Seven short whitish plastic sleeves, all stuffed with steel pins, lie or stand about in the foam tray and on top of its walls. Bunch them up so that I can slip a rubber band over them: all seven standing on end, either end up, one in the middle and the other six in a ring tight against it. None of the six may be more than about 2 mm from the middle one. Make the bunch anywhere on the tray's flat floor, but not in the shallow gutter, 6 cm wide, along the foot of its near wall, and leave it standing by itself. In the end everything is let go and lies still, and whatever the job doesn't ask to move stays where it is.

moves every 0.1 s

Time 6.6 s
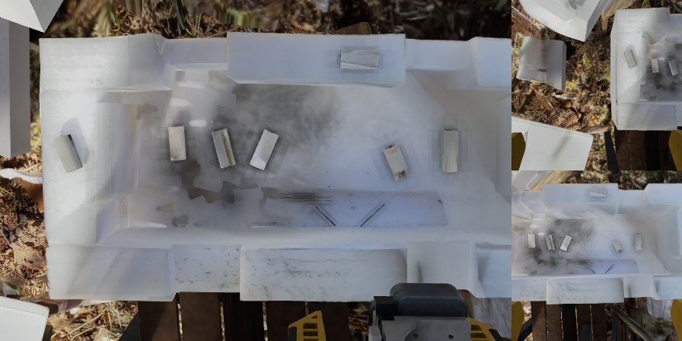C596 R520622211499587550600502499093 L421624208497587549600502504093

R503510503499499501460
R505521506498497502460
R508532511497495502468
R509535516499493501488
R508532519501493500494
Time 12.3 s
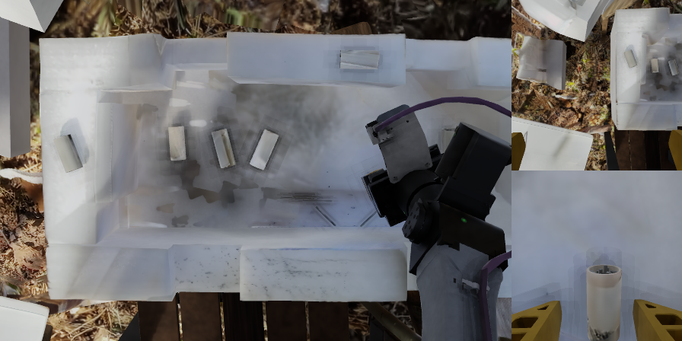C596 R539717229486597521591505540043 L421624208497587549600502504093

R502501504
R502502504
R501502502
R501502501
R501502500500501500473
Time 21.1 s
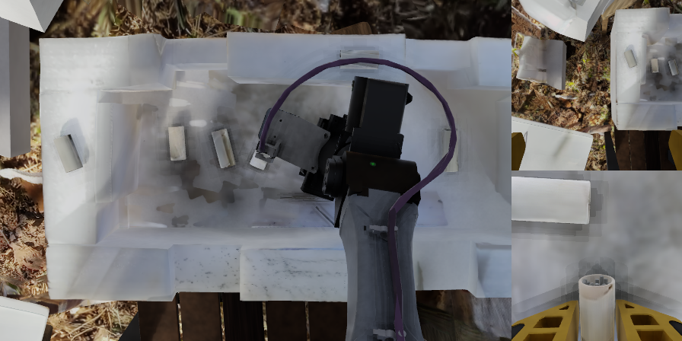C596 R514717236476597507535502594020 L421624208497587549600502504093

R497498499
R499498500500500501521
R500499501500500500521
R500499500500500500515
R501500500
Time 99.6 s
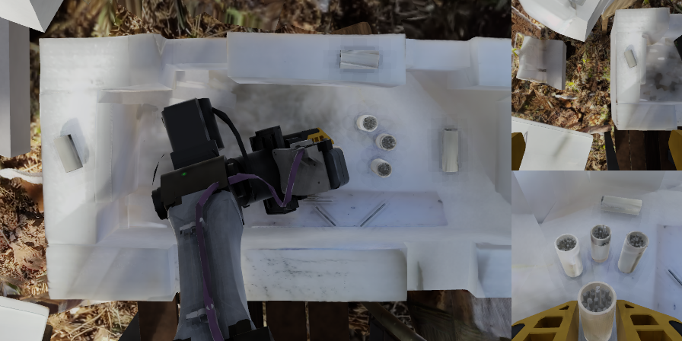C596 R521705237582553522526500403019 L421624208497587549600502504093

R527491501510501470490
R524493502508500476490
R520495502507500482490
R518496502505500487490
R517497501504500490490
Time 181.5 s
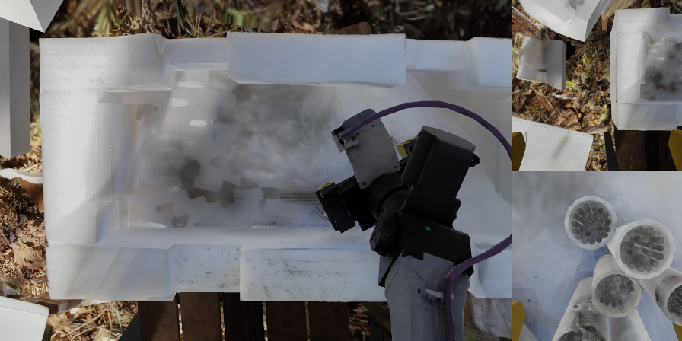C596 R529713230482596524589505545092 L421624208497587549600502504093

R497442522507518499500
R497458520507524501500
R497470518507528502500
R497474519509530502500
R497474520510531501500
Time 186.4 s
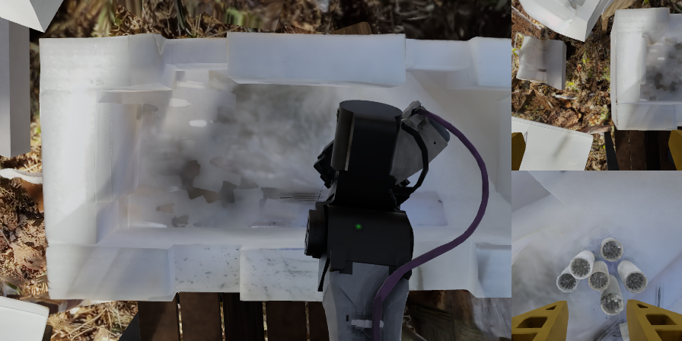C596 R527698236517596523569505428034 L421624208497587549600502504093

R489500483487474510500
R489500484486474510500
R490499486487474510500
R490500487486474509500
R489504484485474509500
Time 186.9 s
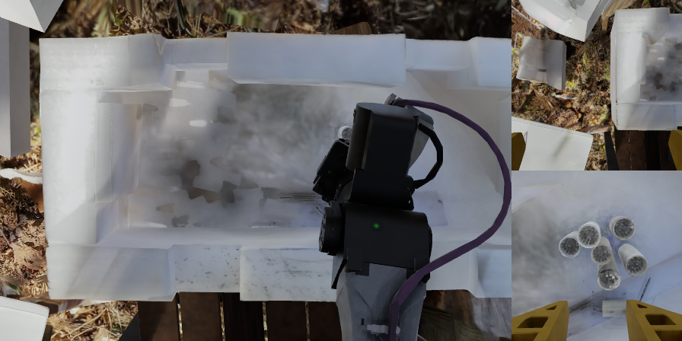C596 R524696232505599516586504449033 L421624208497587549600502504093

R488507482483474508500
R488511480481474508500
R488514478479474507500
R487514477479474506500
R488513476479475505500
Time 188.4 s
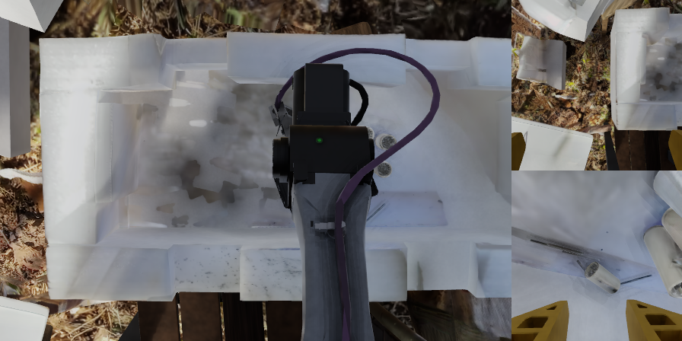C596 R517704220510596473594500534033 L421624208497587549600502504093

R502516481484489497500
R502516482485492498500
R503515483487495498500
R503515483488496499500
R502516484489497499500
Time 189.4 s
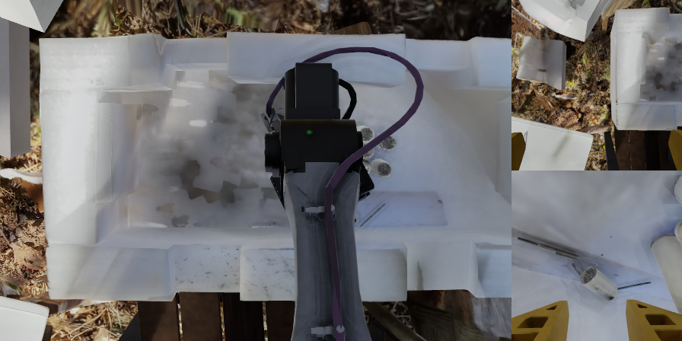C596 R518707219515594470591499542033 L421624208497587549600502504093

R501514483490499500500
R501514483490499500500
R501512484490499499500
R501506488493500499500
R501500491495500500500
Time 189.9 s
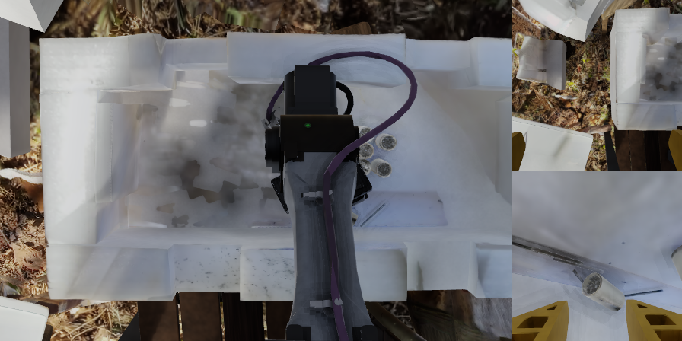C596 R518711216516592464590501543033 L421624208497587549600502504093

R500496494497500500500
R500496495
R500497497
R500498499
hold
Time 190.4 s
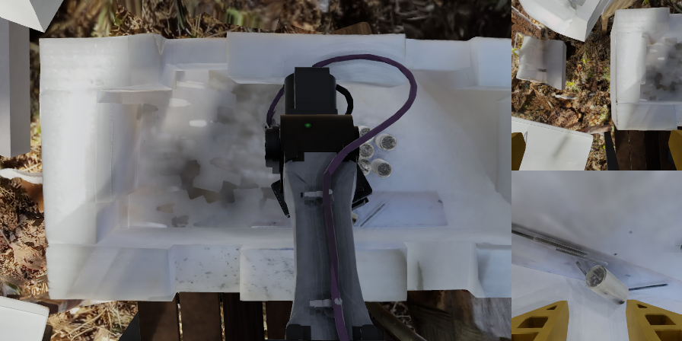C596 R518711215516591461590503543033 L421624208497587549600502504093

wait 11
R501502500
R502504500
R503505499
R503508498
R503510498501501500500
R503511498
R504512499
R505514498
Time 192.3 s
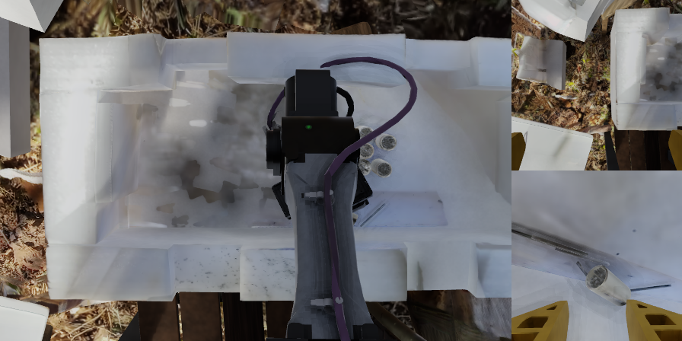C596 R518712214516591461591503542033 L421624208497587549600502504093

R504514498
R504514499
R504513500
R504514500
R504515498
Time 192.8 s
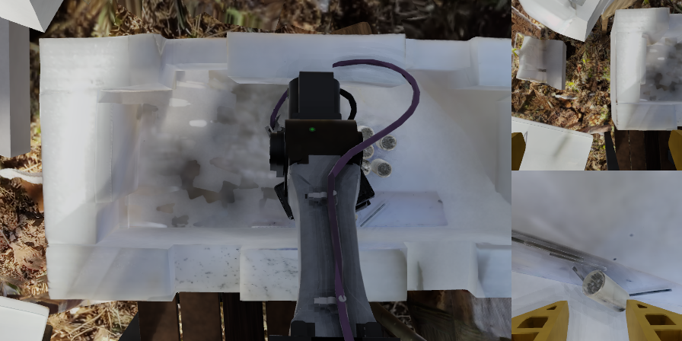C596 R519713214515591462591502542033 L421624208497587549600502504093

R504516498
R504515497
R504514498
R503512498
R503511499
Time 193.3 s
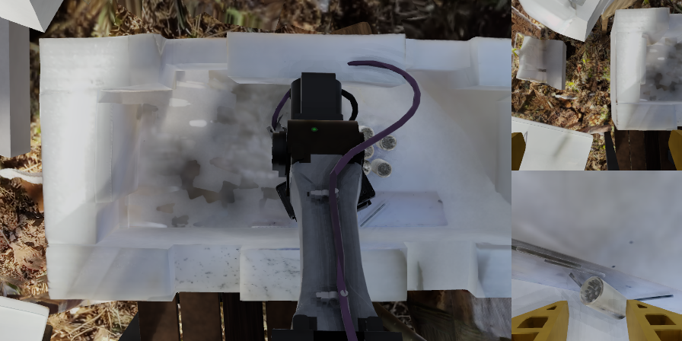C596 R519714214515591462591503542033 L421624208497587549600502504093

R503511498
R503511498
R502509498
R501505500
R500502501
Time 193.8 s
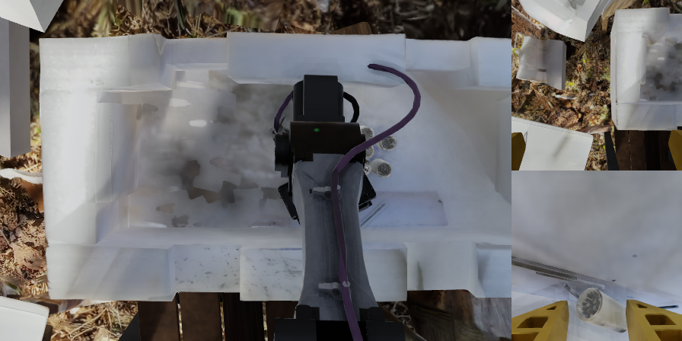C596 R520717213515591461591503542033 L421624208497587549600502504093

hold
hold
hold
hold
R500499500500500500493
R501500499500500500493
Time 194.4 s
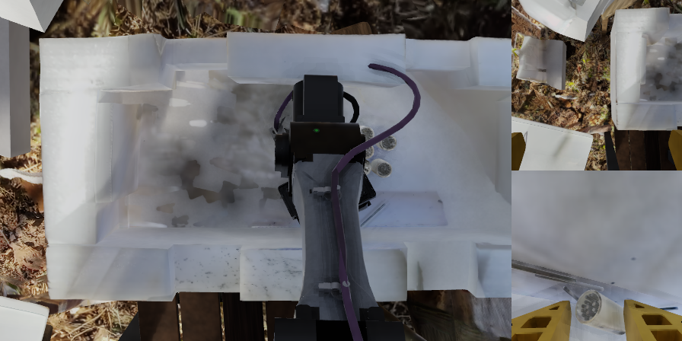C596 R520717213515591462591502542029 L421624208497587549600502504093

R502500499
R502501498
R502500498
R502500499
R502501498
R502500499
R502500499500501500485
R502500499500501499484
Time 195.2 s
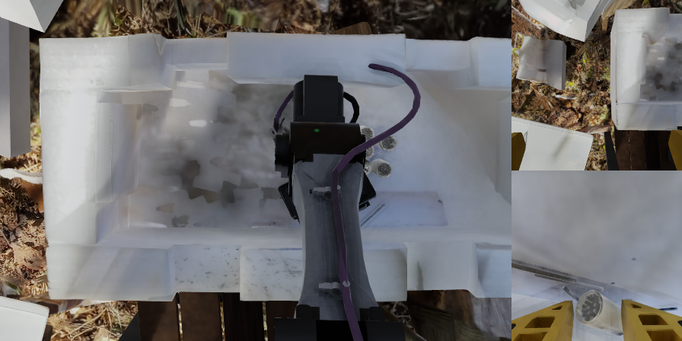C596 R520717213515591462590503542027 L421624208497587549600502504093

R502500499500501499486
R502500499500501500486
R502500499500501500487
R502500499
R502500499
R502500499
R502500499
R502500499
R502500499
R502500499
R502500499
R500499499
R499498500
R497498501
R494498501
R493498502
R491498503
R490498504
R489497504
R489497504
R489498504
R490498504
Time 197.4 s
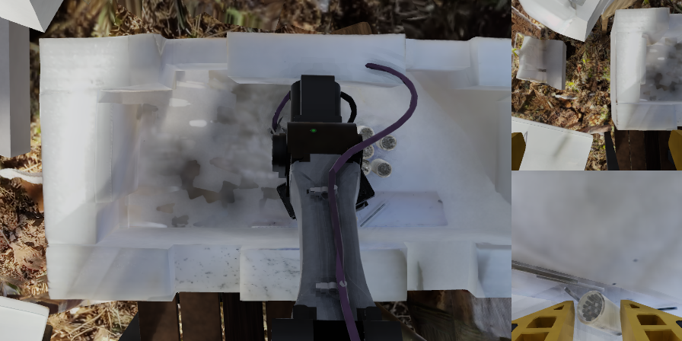C596 R520717213516591462590502543025 L421624208497587549600502504093

R490498504
R490498504
R490498504
R491498503
R494498501
R497498500
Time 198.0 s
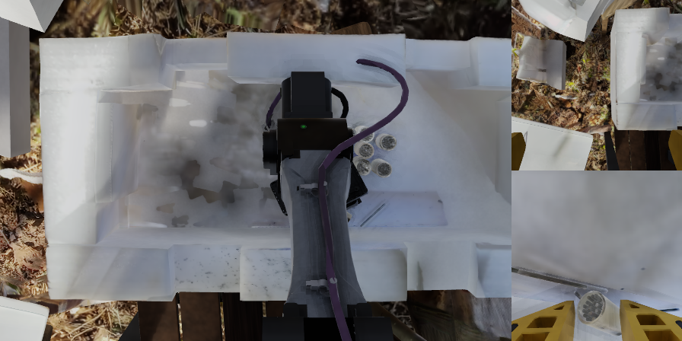C596 R518717214516591462591501542025 L421624208497587549600502504093

R499498499
hold
hold
hold
hold
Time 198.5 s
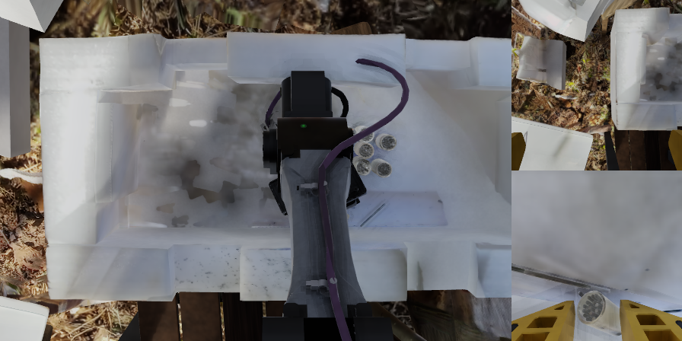C596 R517717214515591462591502541025 L421624208497587549600502504093

hold
hold
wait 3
R501500500
R501500500500499500514
R501500500500499500512
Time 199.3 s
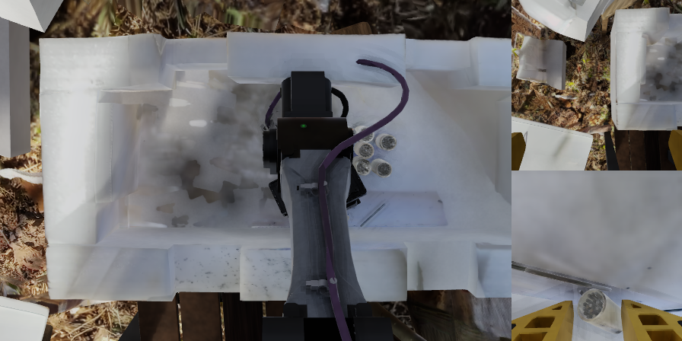C596 R517717214515591461591503541031 L421624208497587549600502504093

R501500500500499500509
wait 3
R502500500500501500500
R503500499501504500500
R503501498501505500500
R503502497501507500500
R502503497501508500500
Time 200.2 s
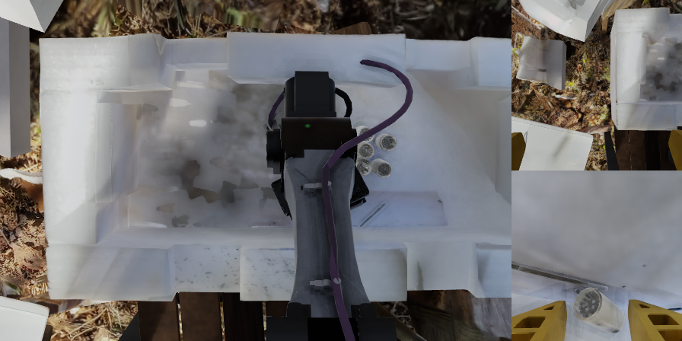C596 R518717214514591461592503540036 L421624208497587549600502504093

R501504496502509500500
R499504496502507501500
R499503497501506501500
R499502501502505501500
R499502503503504500500
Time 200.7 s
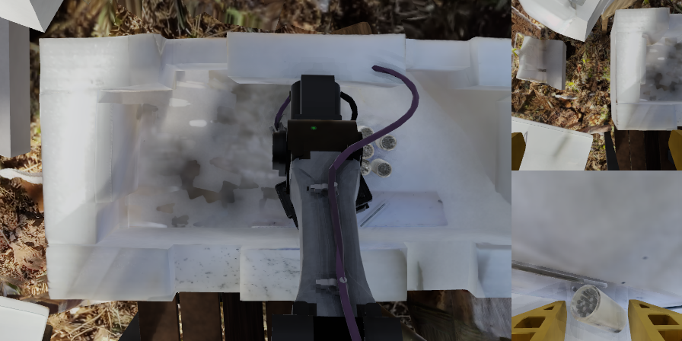C596 R518717212514590459593503537036 L421624208497587549600502504093

R499502503503504500500
R499502503503504500500
R499502503503504500500
R499502502502503500500
R499501502
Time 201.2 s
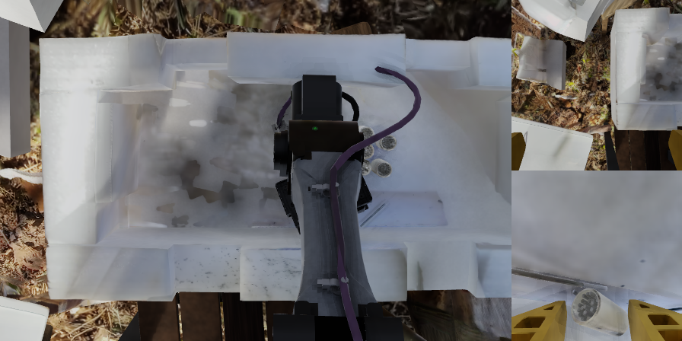C596 R518718213512591460594502533036 L421624208497587549600502504093

hold
hold
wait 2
R501499500
R501499499
hold
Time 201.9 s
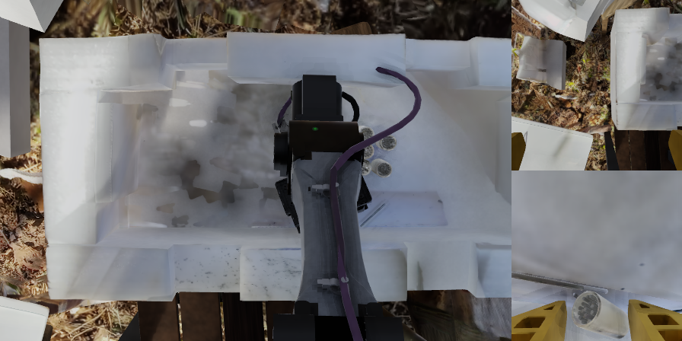C596 R518718213512591460594502533036 L421624208497587549600502504093

hold
hold
hold
R500499501501499500484
R500499501501499500484
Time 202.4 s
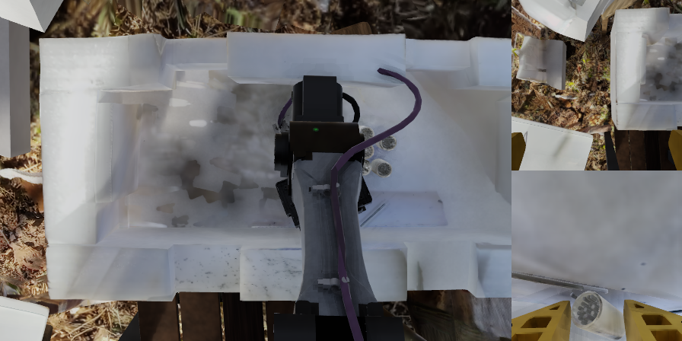C596 R518718213512591461594502533028 L421624208497587549600502504093

R500499501501499500490
R500500498499499501494
R500500497499499501494
R499500497499499501495
R498497500501498501487
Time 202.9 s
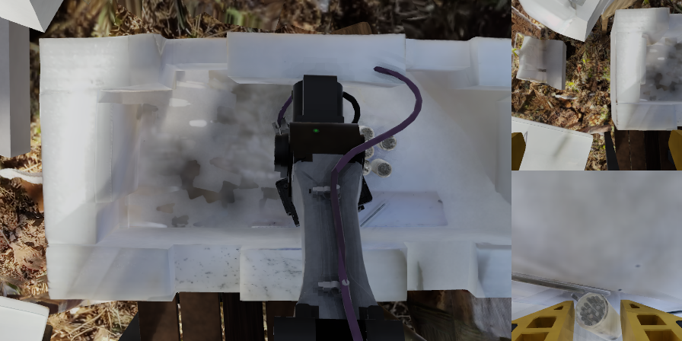C596 R518718213512592462594502533025 L421624208497587549600502504093

R497495503503498501490
R496495505504497502490
R495494507505496502489
R494493509505496503490
R493493511506496503490
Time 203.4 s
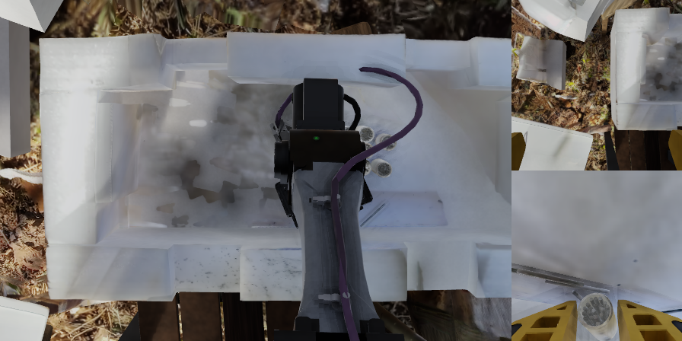C596 R518717214511593466593502535022 L421624208497587549600502504093

R494494510506496503491
R492492513507495502490
R489489516508493502490
R490490516507494502490
R492493513506495502490
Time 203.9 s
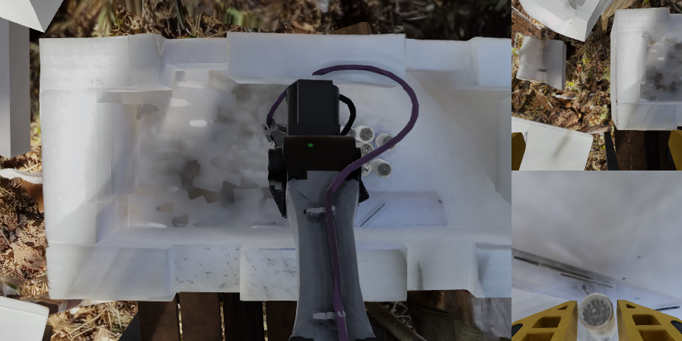C596 R516715216510595471592503540021 L421624208497587549600502504093

R495496510504497501490
R496498509504498501490
R497498509504498500490
R497498509504498500490
R497497508503499500490
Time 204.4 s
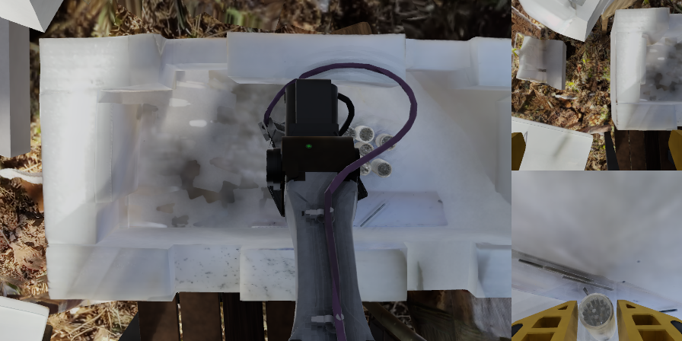C596 R515715217510596472591503541021 L421624208497587549600502504093

R497497506
R498498504
R500498504
R500499504
R500499503
R500499503
R500499503
R500499503
R500499502
